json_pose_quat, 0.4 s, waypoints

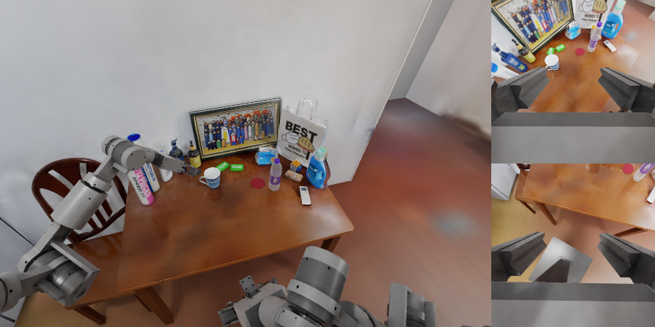R 302 6 430, 37 21 -90, 48 -88 0, 74. L 763 219 437, 54 -37 -76, -56 -83 1, 74. Base. Camera 104 0 1082, 73 1 -69, 0 -100 -1
{"right": {"position": [0.302, 0.006, 0.430], "rotation": [0.055, -0.945, -0.244, -0.212], "gripper": 0.074}, "left": {"position": [0.763, 0.219, 0.437], "rotation": [0.105, 0.897, -0.271, 0.332], "gripper": 0.074}, "base": [0.000, 0.000, 0.000]}

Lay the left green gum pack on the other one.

{"right": {"position": [0.302, 0.006, 0.431]}, "base": [0.019, -0.005, 0.002]}
